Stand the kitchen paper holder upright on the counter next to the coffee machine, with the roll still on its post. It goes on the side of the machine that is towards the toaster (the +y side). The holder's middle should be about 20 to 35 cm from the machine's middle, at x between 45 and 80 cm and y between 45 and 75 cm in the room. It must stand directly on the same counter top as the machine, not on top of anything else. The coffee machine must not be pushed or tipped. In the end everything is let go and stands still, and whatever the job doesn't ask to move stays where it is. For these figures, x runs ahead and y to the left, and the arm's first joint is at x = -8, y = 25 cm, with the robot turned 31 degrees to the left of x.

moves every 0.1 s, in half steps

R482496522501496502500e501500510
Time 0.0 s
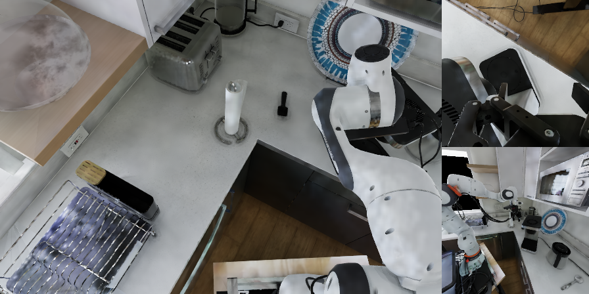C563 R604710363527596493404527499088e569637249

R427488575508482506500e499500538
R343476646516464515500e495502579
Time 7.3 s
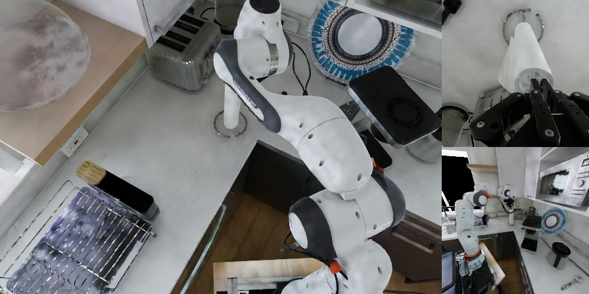C563 R510702415484597520421499439010e560646288

R500508503
R500506503
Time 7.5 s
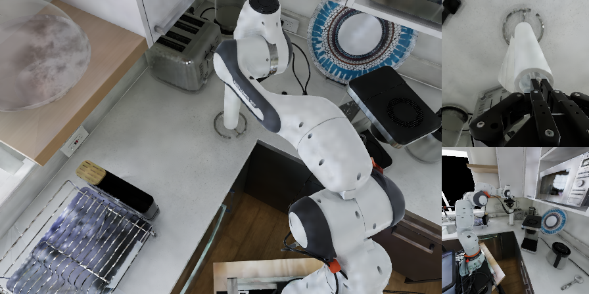C563 R510703415484597519421499439010e560646288

hold
hold
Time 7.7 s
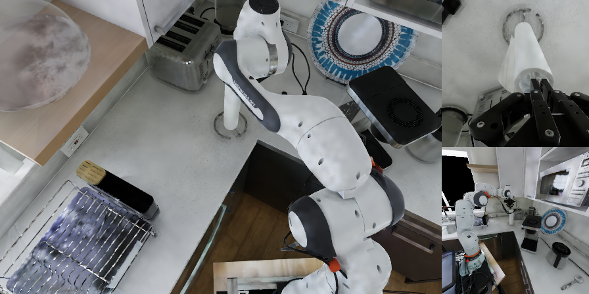C563 R510703415484597519421499439010e560646289

hold
hold
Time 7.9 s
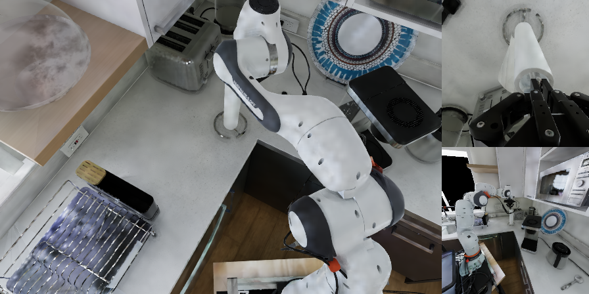C563 R510703415484597519421499439010e560646289

hold
hold
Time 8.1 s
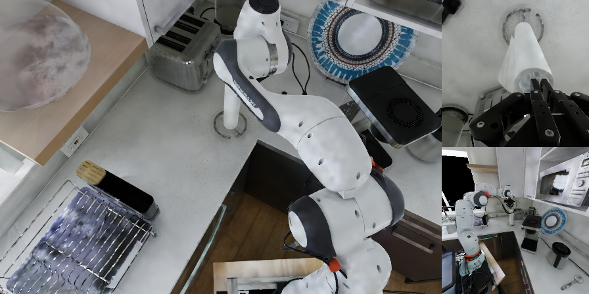C563 R510703415484597519420499440010e560646289

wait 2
R519500497502504499490
R536500495502506499490
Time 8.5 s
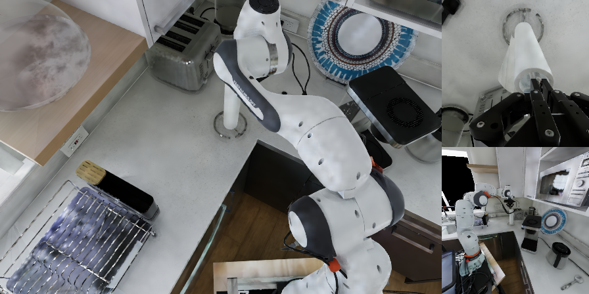C563 R510703415484597519420499440010e560646289

R566498490502510499490
R592498486502514499490
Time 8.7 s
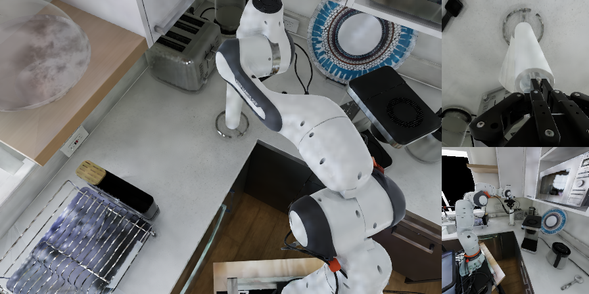C563 R514703416485597520419499442010e560646288

R589498480502514499490
R594498473502514499490
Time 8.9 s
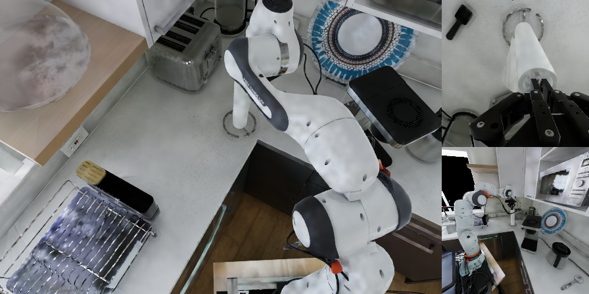C563 R521702416487597520416500445010e562645287

R593500469501514502490
R593500469501514502490
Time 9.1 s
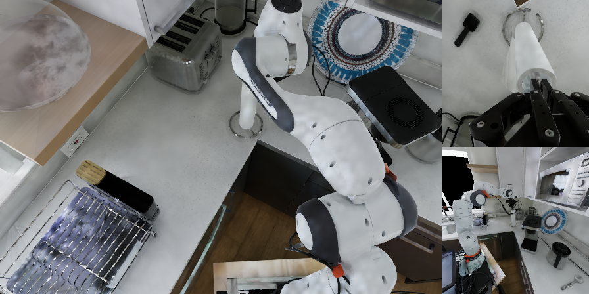C563 R527702415488597520414500448010e563644285

R598502469501514502490
R600502468503514503490
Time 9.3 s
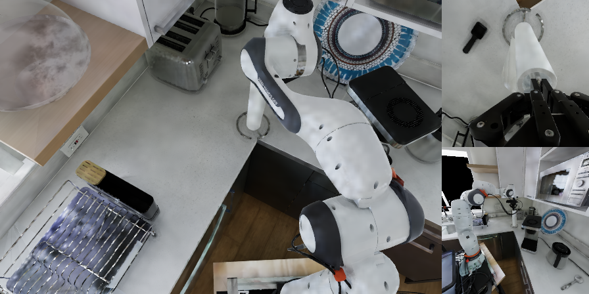C563 R534702414489597520412500452010e564643283

R597502468503514503490
R597502468503512503490
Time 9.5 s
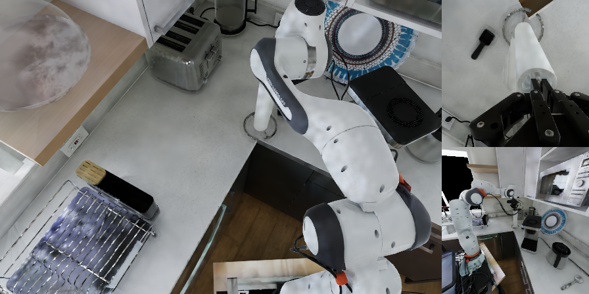C563 R542702413490597521410500456010e566642280

R597502468503512503490
R595502469504510502490
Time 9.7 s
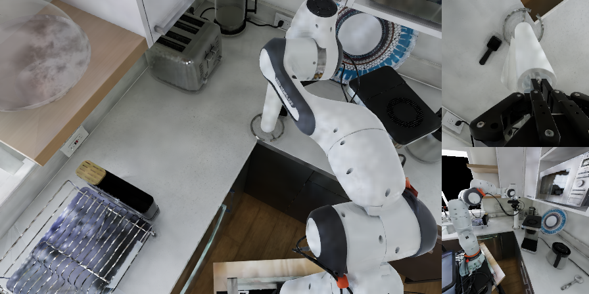C563 R549702412491597521408500460010e567641278

R595504469504510502490
R597506471504510502490
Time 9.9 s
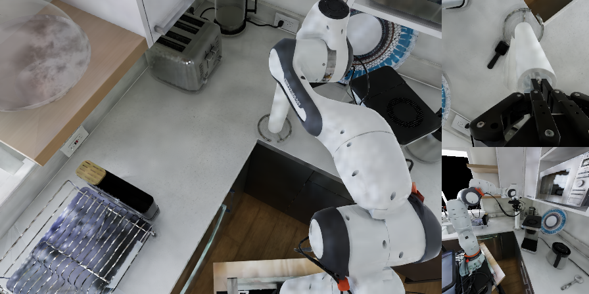C563 R556702411492597521407500464010e568641277

R594506471504510505490
R594508471504510505490
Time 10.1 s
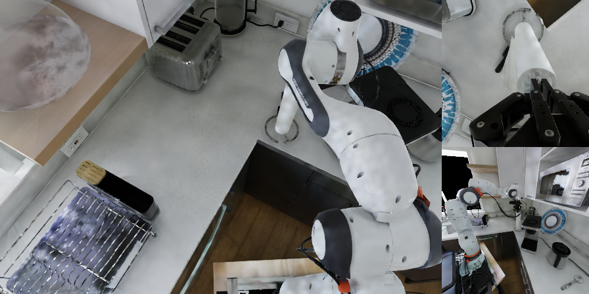C563 R561702410493597521406500467010e569640276

R588510473505510503490
R578510474504508502490
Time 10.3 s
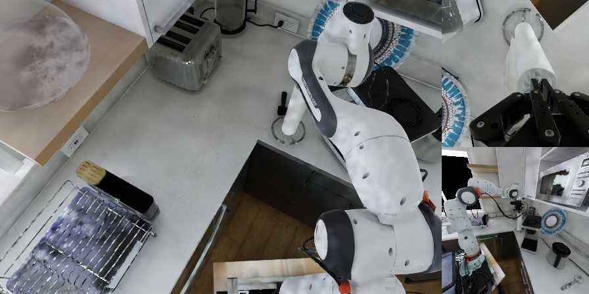C563 R570703409494597522404500472010e570640274

R557522477504504502490
R540528478
